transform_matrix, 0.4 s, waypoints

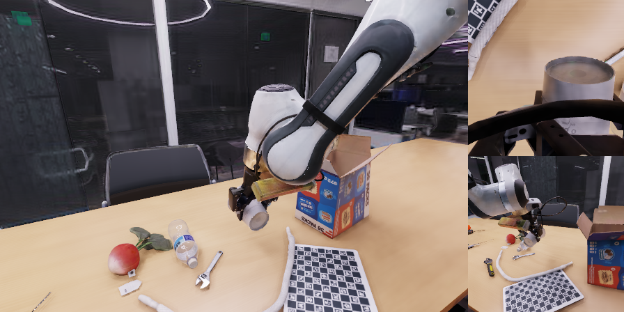R 558 180 163, 27 1 -96, 0 100 1, 69. Camera 69 437 500, 88 -38 -30, -40 -92 -2
matrix: -0.963 -0.001 0.268 0.558 0.001 1.000 0.008 0.180 -0.268 0.008 -0.963 0.163; gripper: 0.069

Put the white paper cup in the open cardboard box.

matrix: -0.965 -0.179 0.192 0.566 -0.176 0.984 0.032 0.057 -0.195 -0.003 -0.981 0.316
